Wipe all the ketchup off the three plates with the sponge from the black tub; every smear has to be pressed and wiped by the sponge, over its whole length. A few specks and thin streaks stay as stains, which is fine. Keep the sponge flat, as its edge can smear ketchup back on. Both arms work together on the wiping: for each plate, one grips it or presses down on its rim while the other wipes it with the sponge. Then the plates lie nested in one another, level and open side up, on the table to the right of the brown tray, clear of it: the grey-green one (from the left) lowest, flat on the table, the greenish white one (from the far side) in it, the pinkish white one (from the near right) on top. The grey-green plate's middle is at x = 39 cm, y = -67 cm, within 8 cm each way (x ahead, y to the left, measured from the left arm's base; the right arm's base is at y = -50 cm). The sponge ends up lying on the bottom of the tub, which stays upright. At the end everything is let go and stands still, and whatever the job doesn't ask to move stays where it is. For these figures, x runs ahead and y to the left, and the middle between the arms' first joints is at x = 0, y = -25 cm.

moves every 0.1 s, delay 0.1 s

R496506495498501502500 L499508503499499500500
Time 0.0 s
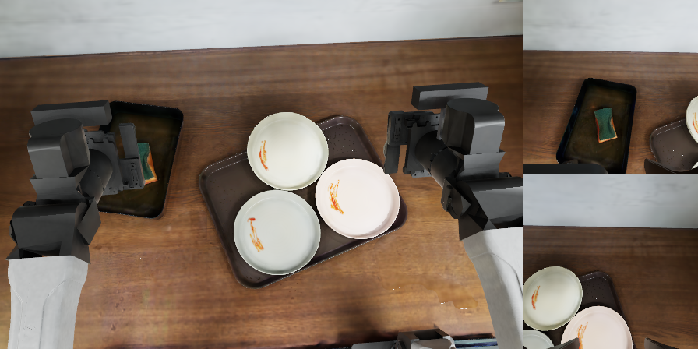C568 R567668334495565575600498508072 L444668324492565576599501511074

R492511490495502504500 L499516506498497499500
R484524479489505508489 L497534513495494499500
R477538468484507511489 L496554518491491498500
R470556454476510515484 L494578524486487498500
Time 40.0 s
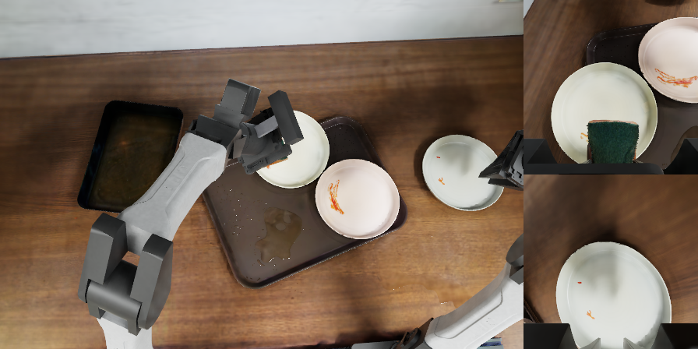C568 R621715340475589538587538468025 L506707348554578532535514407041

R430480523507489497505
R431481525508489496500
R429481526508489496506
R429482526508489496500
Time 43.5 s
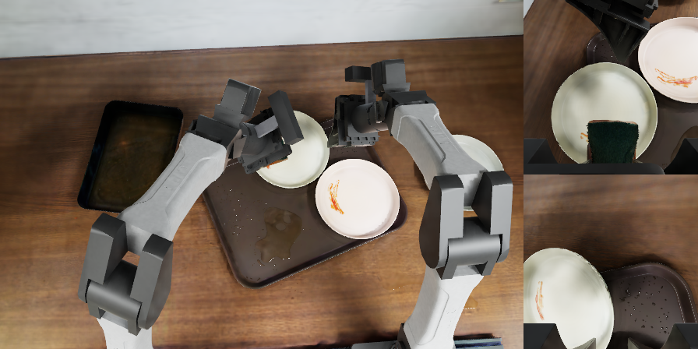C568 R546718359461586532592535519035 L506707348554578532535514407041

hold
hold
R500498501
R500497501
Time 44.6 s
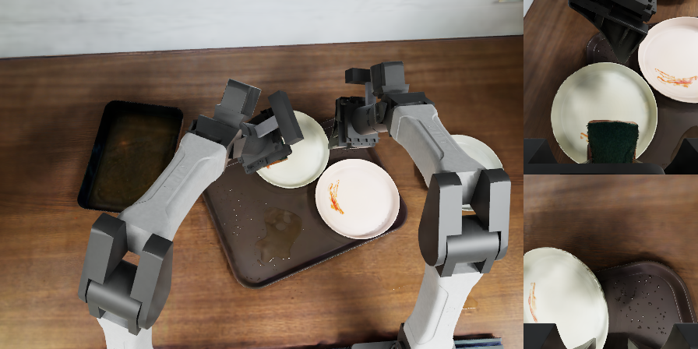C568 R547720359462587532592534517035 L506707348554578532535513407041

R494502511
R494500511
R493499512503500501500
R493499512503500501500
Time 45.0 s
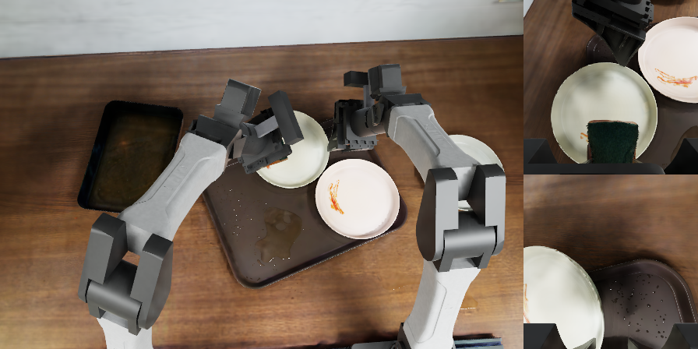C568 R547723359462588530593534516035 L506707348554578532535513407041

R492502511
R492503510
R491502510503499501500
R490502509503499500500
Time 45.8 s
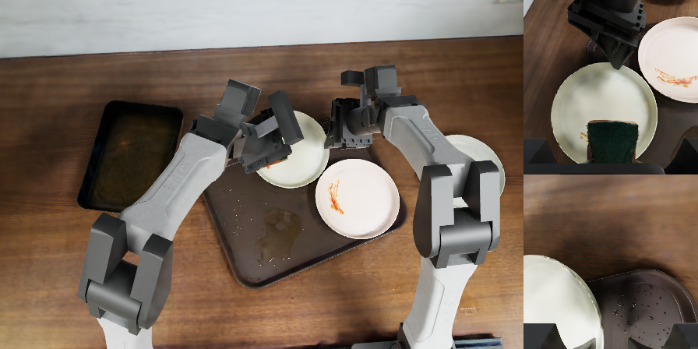C568 R545725362463587533593534516035 L506707348554578532535513407040

R487510501
R488510499
R489511499
R491512498
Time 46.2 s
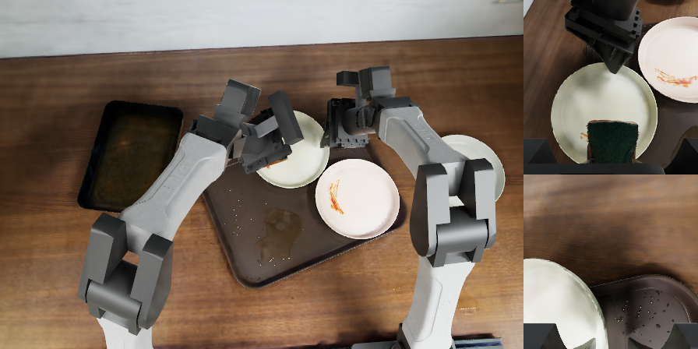C568 R543727363463586534593534516035 L506707348554578532535513407040

R491511499
R491511498
R500500500500500500500
hold
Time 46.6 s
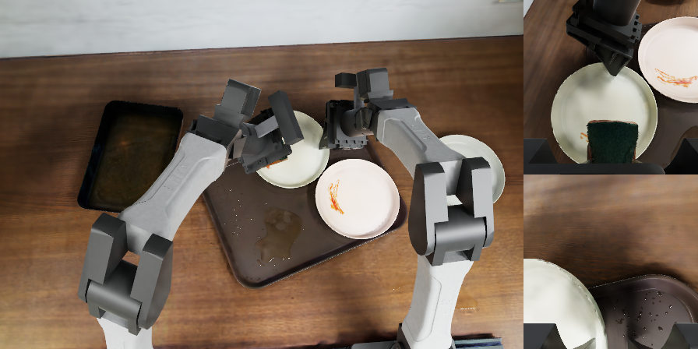C568 R543728363463586534593534515035 L506707348554578532535513407040

hold
R497500499
R498497499
R501493499
R502493499500500500464
R500493499500499500464
R500494499500499500477
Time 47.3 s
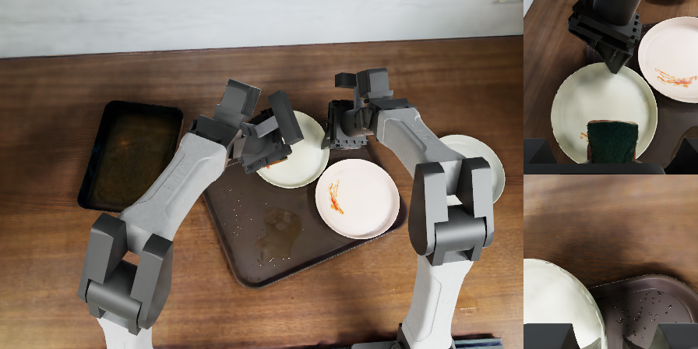C568 R543728363463586534593534515013 L506707348554578532535513407040

R500494499
R500494499
R500494499
R501494499501500493496
R501494499502501486496
R503494500502502484496
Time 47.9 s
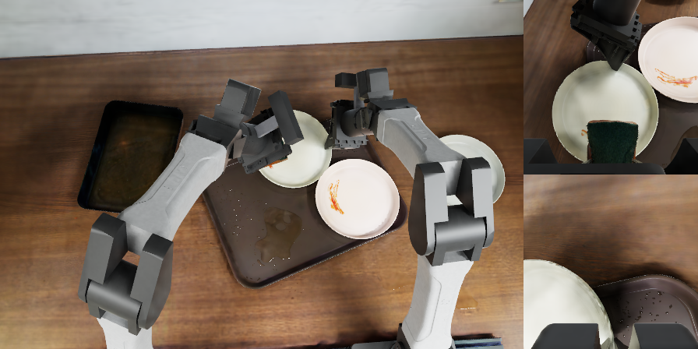C568 R543728362464587534593533515004 L506707348554578532535513407040

R504495500502502483496
R505496500501502487496
R506497499500502491496
R506497498500501493496
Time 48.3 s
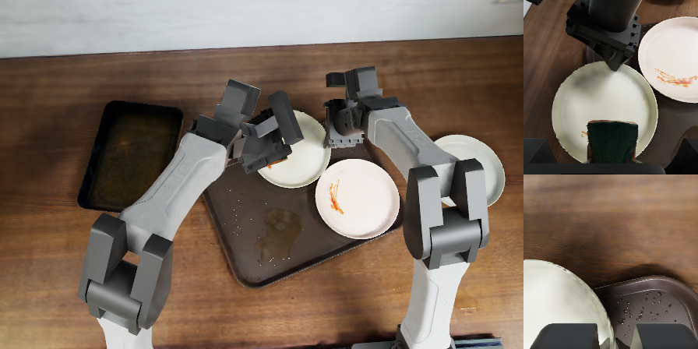C568 R542728363473589536596523516005 L506707348554578532535513407040

R506497498500501494496
R506497498500501494496
R505497498500501494496
R505497498500501494496
R506497498500501494496
R506497498500501495495
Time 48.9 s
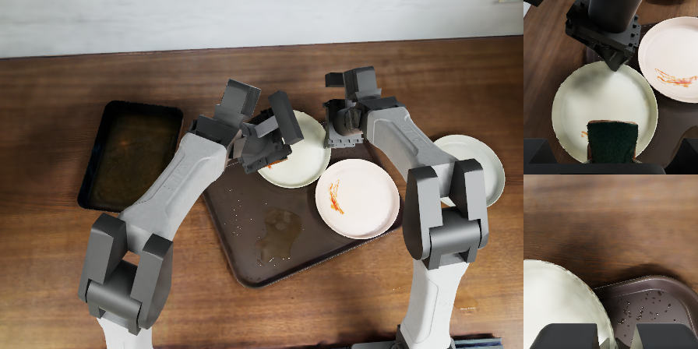C568 R542728363474589536596522515005 L506707348554578532535513407040

R506497498500501495495
R505497498500501495495
R506497498500501495495
R506497499500501495495
R505497498500501495495
R505497498500501495495
R506497498500501495495
R506497498500501495495
R505497498500501495495
R505497498500501495495
R506497498500501495495
R506497498500501495495
R505497498500501495495
R505497498500501495495
R506497499500501495495
R506497498500501495495
R505497498500501495495 L507505503
R506497498500501495495 L514512506
R506497498500501495495 L524522510
R506497498500501495495 L532526515
R505497498500501495495 L527519516503499498490
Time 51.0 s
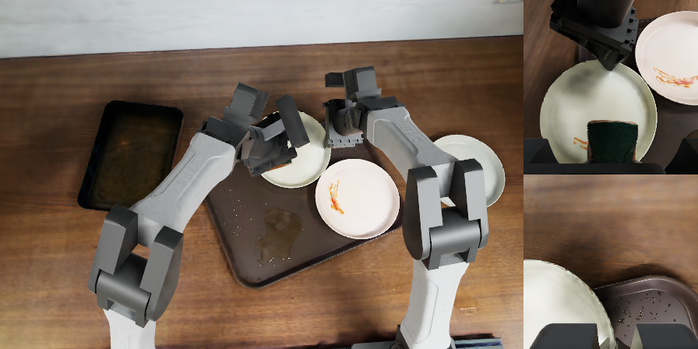C568 R542728363474589536596522515005 L510714348553580528533511406040

R505497498500501495495 L520519518504498498490
R505497498500501495495 L514520519505498497490
R505497498500501496495 L510522520505497497490
R506497498499501496495 L508523518504498497490
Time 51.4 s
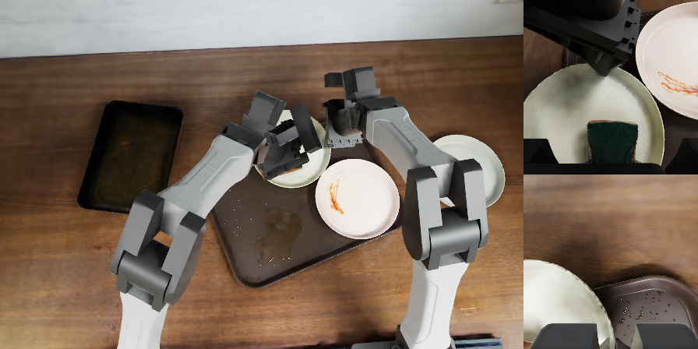C568 R542728363475590537597521515005 L515723350553580528533511406040

R505497498499501496495 L501525511501498499490
R505497498499501496495 L495533505498498501490
R505497498499501496495 L488538497494498503490
R504497498499500497495 L484544492491498505490
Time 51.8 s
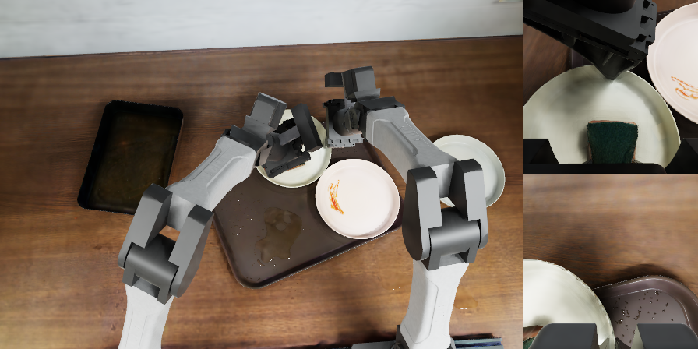C568 R543728363476590537597520515005 L517727353555578531534513407039

R503497498 L485542489491498505490
R503497498 L484540488491498505490
R503497497 L481537491491498506490
R502497497 L478535495492498506490
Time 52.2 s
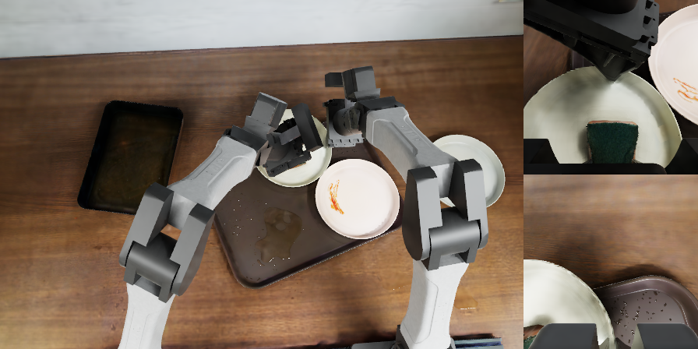C568 R543728363477590537597519515005 L518727354555577531534513407039

R502497497 L477530505494498506490
R502497497 L475525513495498506490
R501497497 L475520518496498506490
R500497496 L474516520497498506490
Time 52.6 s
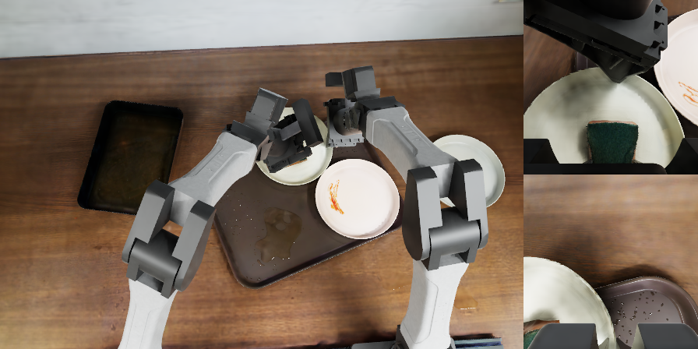C568 R544727364478590538597518514006 L518727357556577530533512406039

R499497495 L474517521497498506490
R499498494 L475516523498498506490
R499498494 L477519518496498506490
R499498494 L480521510494498507490
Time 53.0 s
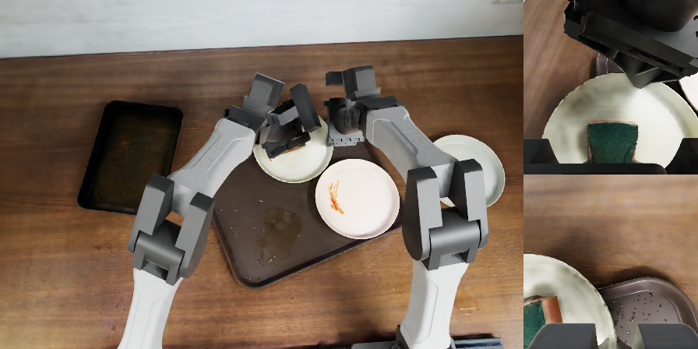C568 R544727364479590538598517514006 L518725365557576532533515407039

R499498494 L483521503494498506490
R499498494 L483521500494498506490
R499498495 L483522488494498505490
R499498495 L484523477492498505490
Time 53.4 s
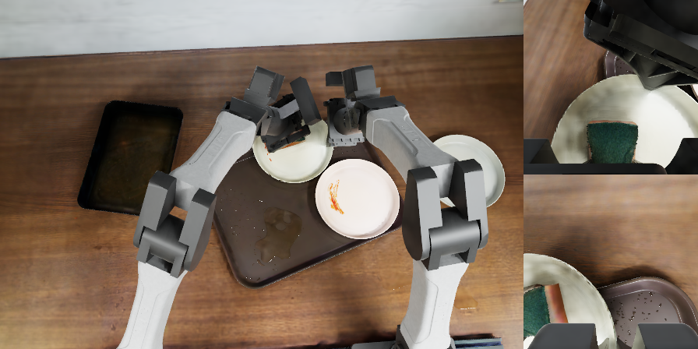C568 R544727364479590538598517514006 L518725368556577531533514407039

R499498496 L483525463490498505490
R499498497 L482526450488498505490
R499498498 L482526445487498505490
R499497501 L482525447487497506490
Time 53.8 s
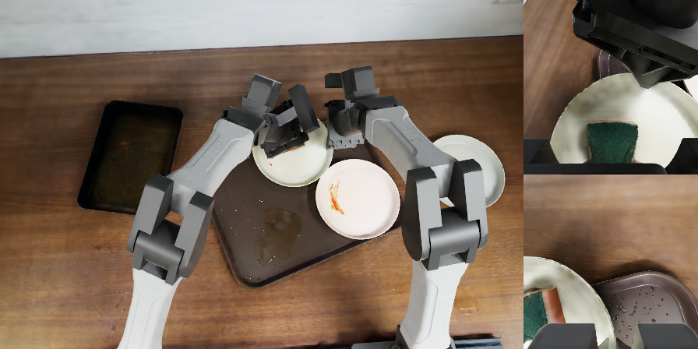C568 R544728362479591535598517514006 L517725363557575533533515407039

R500497503 L486526450487497506490
R500497504 L490527449486497506490
R500497504 L493527450485496506490
R500497504 L495527451485497506490
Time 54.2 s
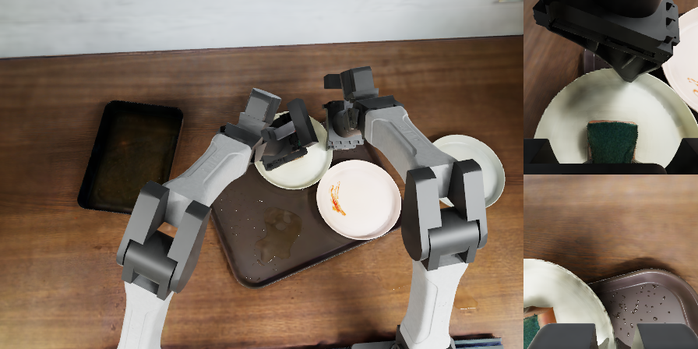C568 R543728361479591535598517514006 L516726357557575534533517407039

R501497504 L495526455485497506490
R500497504 L494525458485497505490
R500497504 L489522471486498505490
R500497504 L486520484488498505490
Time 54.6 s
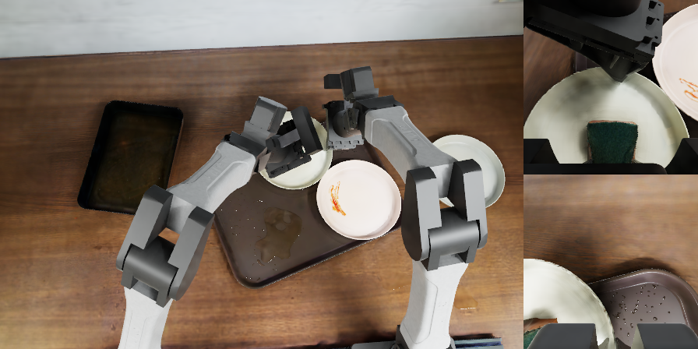C568 R543728361479591535598517514006 L518727354555575535535518408039

R500497504 L482517497490499506490
R500497504 L478515510492499506490
R500497504 L478515515493500505490
R500497504 L475515516494500504490
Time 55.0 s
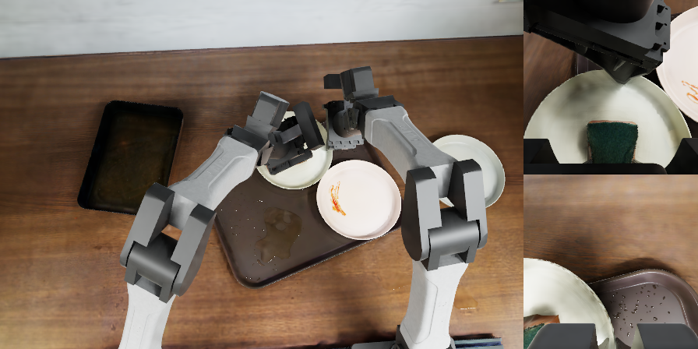C568 R543728361479591535597517514006 L518726357555577533534516407039

R499497504 L476516514494499505490
R499497504 L478517513493499505490
R498497503 L482518510493499505490
R499497503 L483517510494499505490
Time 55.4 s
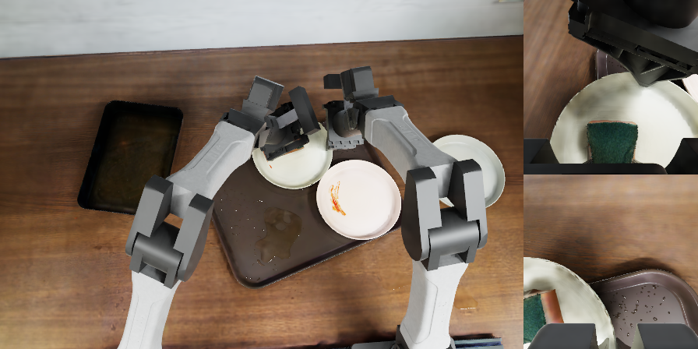C568 R543728361479591535597517515006 L517725364555577533534515407039

R499497503 L483518506494499505490
R499497503 L483518504495499505490
R498497503 L483519497495499504490
R498497503 L483519492494499504490
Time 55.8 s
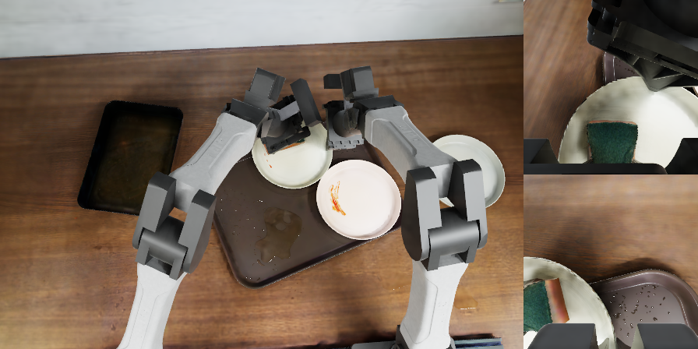C568 R543728361479591535597517515006 L517725367555577532534514407039

R498497503 L484520489494499504490
R499497503 L484521488493499504490
R499497503 L484521485493499504490
R499497503 L484522482492499504490
R498497503 L485522481492499504490
R498497503 L485521481492499504490
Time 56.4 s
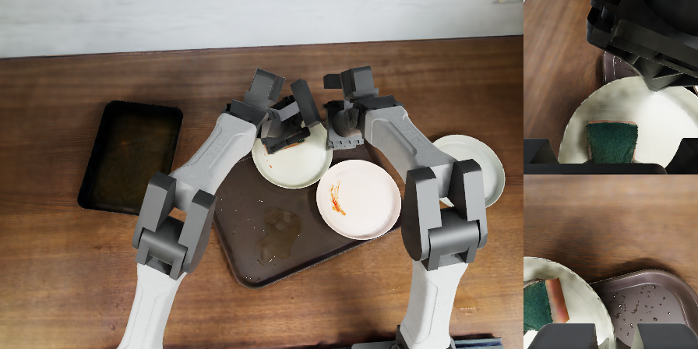C568 R543728361479591535597517515006 L517725367555577532534515407039

R499497503 L485521481491499504490
R499497503 L485520481491499504490
R499497503 L485520481491499504490
R499497503 L500500500500500500490
R499498503
R499497503
R499497503 L497501500
R498498503 L497501501
R498498503 L497501501
R499498503 L497501501
R499497503 L497501501
R499498503 L496501501
R499498503 L496501501
R499498503 L497501501
R499498503 L497501500
R499498503 L497501500
R499498503 L497501501
R499498503 L497501501
R499498503 L497501501
R499498503 L496501501
R500498503 L496501501
R500498503 L497501501
R500498503 L497501500
R499498503 L497501500
R499498503 L496501501
R499498503 L497501501
R500498503 L497501500
R500498503 L497501500
R499498502 L496501501
R499498502 L496501501
R499498502 L497501500
R500498502 L497501500
R500498502 L498493500499501500490
R500498502 L498485501498502500490
R500498502 L495466499497505500490
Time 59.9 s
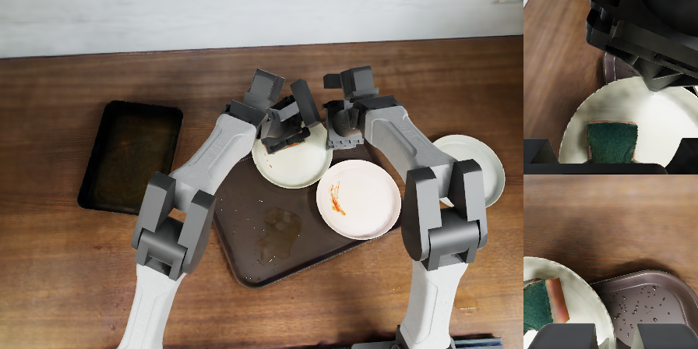C568 R543727362479591535597517515006 L517724367555577533534515407039

L491451498496508500490
L499447478493513499490
R500502498 L506452459490516499490
R500503498 L518470435486517500490
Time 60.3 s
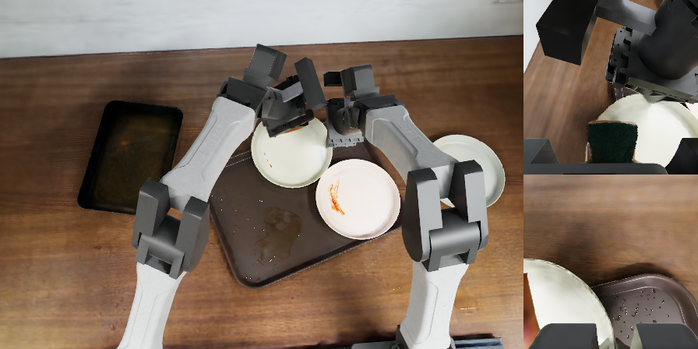C568 R543726363478590537597517515005 L518709369558576531528517406039

R500503498 L529474422486517500490
R499494498 L542464417489518498490
R498486498 L548455418492519495490
R496475497494501506495 L543452428494516494490
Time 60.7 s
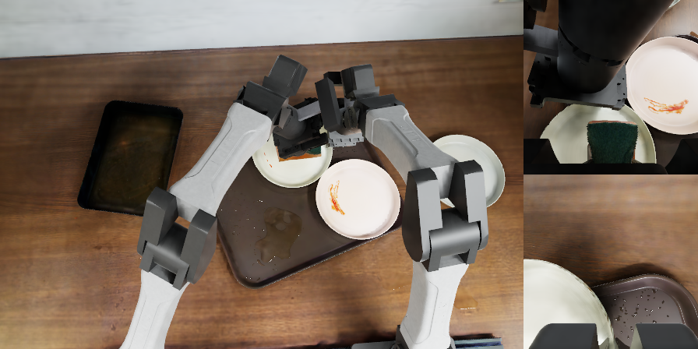C568 R543726363478590537597517516005 L527707351557581512514505401039

R494467495489501511495 L536457435494514493490
R489457492485500516500 L536462441493513492490
R489456483480499519500 L525468450494510494490
R516477468478504515500 L507476470494504496490
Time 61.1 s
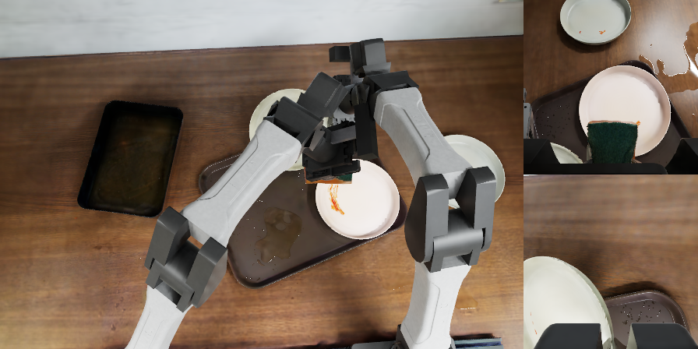C568 R542708369471587540595524518002 L540700335561580501499502400039

R540501455477509511500 L496478484496500497490
R560520445477513507498 L492478491497499497490
R567516445482514505498 L493478492498499497490
R565503455489513505498 L494477492498499496490
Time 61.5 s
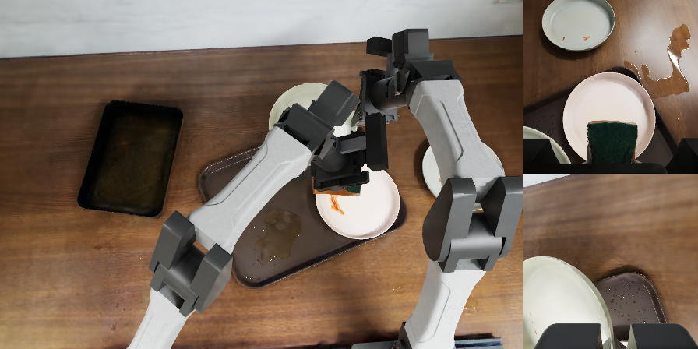C568 R557705363468589533594532504002 L542700331560580497496499400039

R560495463495512505498 L494477493499499496490
R557496466496511506498 L494477493499499496490
R556501464495511506498 L494477493499499496490
R557504465495510507498 L494477493499499496490
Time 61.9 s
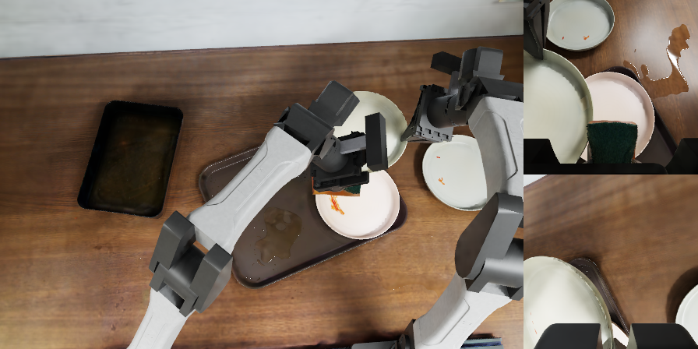C568 R581702355474589538594532488002 L542700331560580497496499400039

R556505463495510507498 L494477493499499496490
R554504463495510507498 L495479494499499497490
R552503462495510508498 L496483493498500497490
R550502464495510508498 L496493493
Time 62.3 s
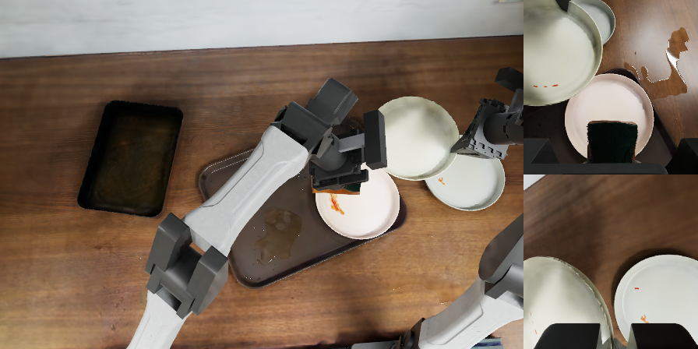C568 R606701348481589543591532474002 L542698331561579498497500400039

R551501466496510509498 L497499494
R553500471497510509498 L497510494
R554506474497510509498 L499516497500500497490
R543524476495509511498 L502517502503500495490
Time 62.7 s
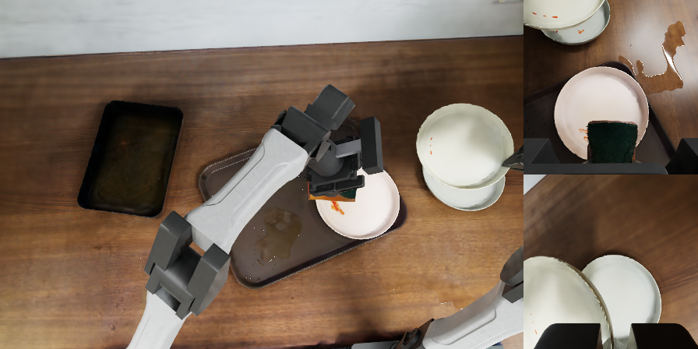C568 R630697340490587547587531462002 L540703328559581494497495400039

R530539477494507513498 L505515506505500494490
R509545484494503514498 L507507508506500493490
R496544492495500513498 L508500510506500492490
R488533499497498511498 L509492510506500492490
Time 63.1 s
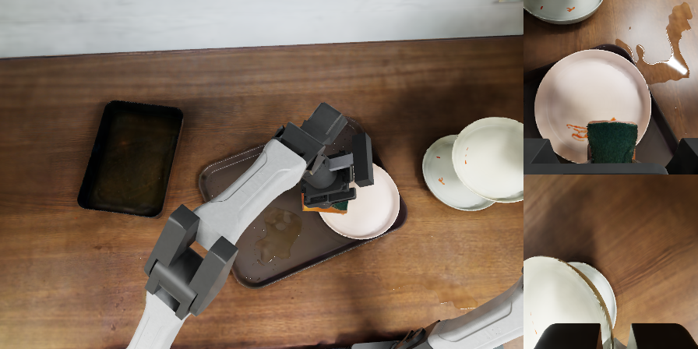C568 R645702333493589546582531452002 L539714326558581492497492400039

R486526500499499510498 L507488508506500493490
R486524500499499510498 L506486506504500494490
R486524500498499510498 L504485504503500494490
R487521500498499509498 L504484504503500495490
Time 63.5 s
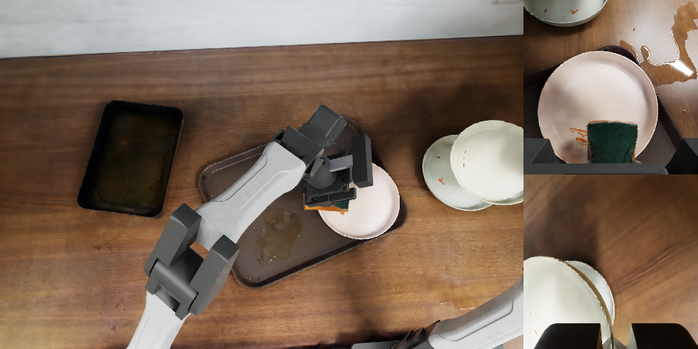C568 R645704333492589546582532453002 L540716328559580494497495400039

R487521500498499509498 L504484504503500495490
R487521500498499509498 L503484503503500495490
R487521500498500509498 L504484503503500495490
R487521500498500509498 L503484503503500495490
R487521500498500509498 L503484503503500495490
R486521499498500510498 L503484503503500495490
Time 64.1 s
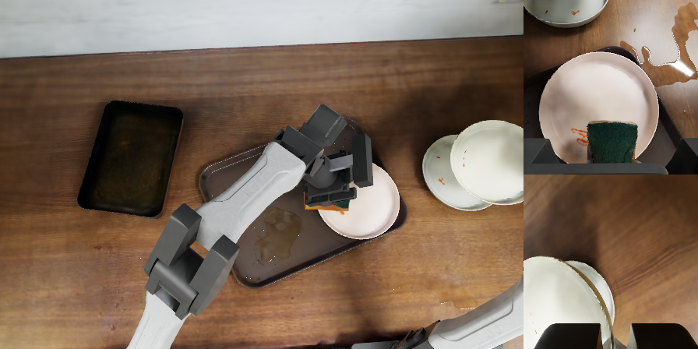C568 R645704333492588546582532453002 L540715328559580494497495400039

R486521499498500510498 L503484503503500495490
R487519499498499509498 L503485503503500495490
R489517499498500508498 L503485503503500495490
R490517499498500508498 L503485502502500496490
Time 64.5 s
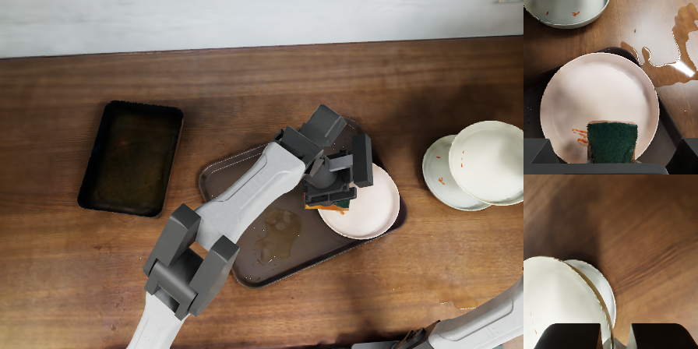C568 R644705333491588546582533453002 L540715328560580495496496400039

R490517499497500508498 L502487502502500496490
R490517499497500508498 L502489502501500496490
R490517499498500507498 L502489502501500497490
R490515499498500507498 L502489502501500497490
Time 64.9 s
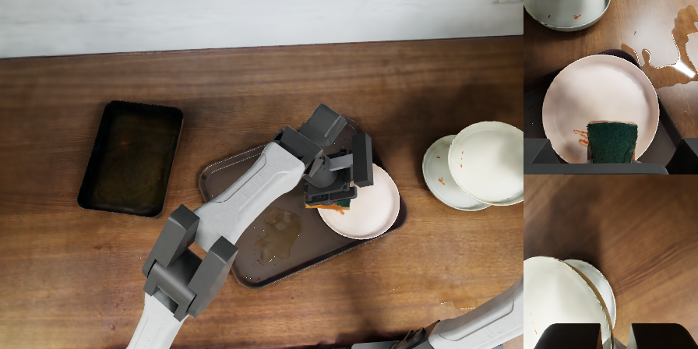C568 R644706333490588546582534453002 L540714328560580495496497400038

R490514499498500507498 L502489502501500497490
R490514499498500507498 L502489502501500497490
R490514499498500507498 L502489502501500497490
R490514499498500507498 L502489502501500497490
R490514499498500507498 L502489502501500497490
R490514499498500507498 L502489502501500497490
R491513499498500506498 L502490502502500497490
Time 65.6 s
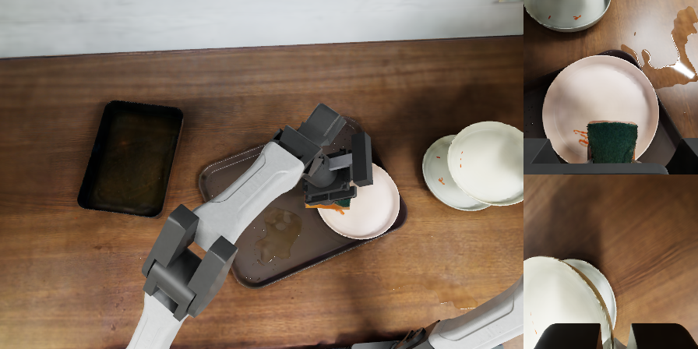C568 R644706333489588546582534454002 L540714328561579495496496400038

R492511498498500505498 L502492501
R495505499499500503498 L502494501
R497501500 L502498500
R497500501
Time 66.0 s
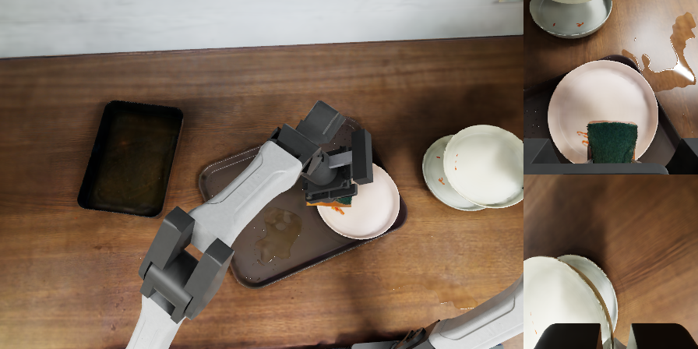C568 R642710333486588545580537453002 L540712329563578496496498400038

R498500500
R498500500
R499506501495501495498
R501512501491501488498
R503519501487501480498
R509520501484502473498
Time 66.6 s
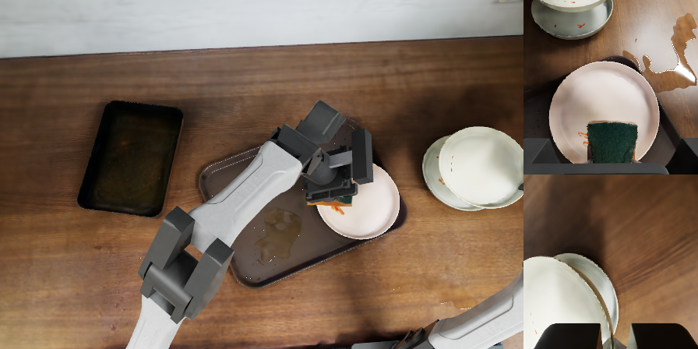C568 R640713333488590541582532453002 L541712329563578497497498400038

R516512500487503472498
R522501501491505473498
R522493501496505479498
R517488500498505484498
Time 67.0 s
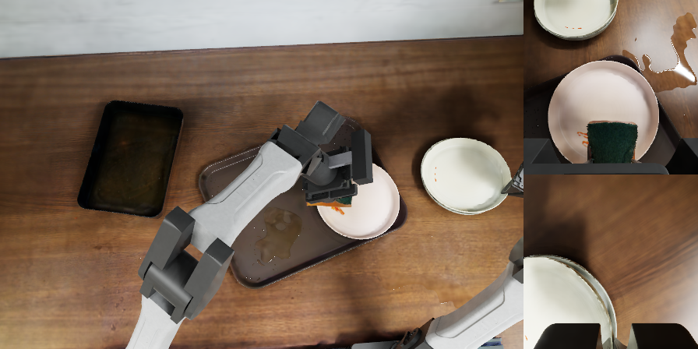C568 R638722334502596528587512453002 L541712329563578497497498400038

R509485503499504487497
R503485505499504489497
R498486507500503490497
R495487508501503492497
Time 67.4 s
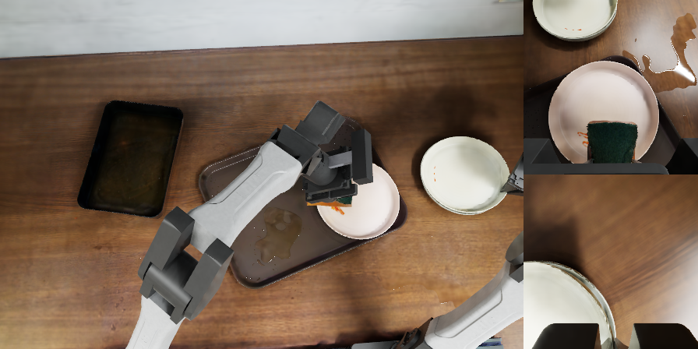C568 R638723336507596526587507451003 L541712329563578497497498400038

R500489504503503497497
R506491502506503501497
R510492500508503504497
R509494500509502506497
